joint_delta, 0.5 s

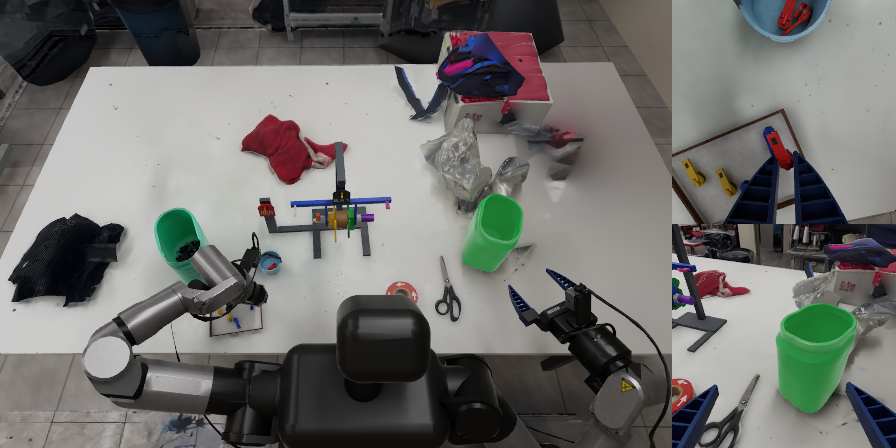R joints 34 -40 -86 -125 55 -77 55, 244 -418 245, 90 35 -28, 37 -93 2, 102. L joints -13 117 0 -135 -72 -66 -125, 279 282 65, 16 -8 -98, -19 -98 5, 11. Camera -125 43 1157, 51 0 -86, -1 -100 -1

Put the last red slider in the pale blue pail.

L484283536511290470603489
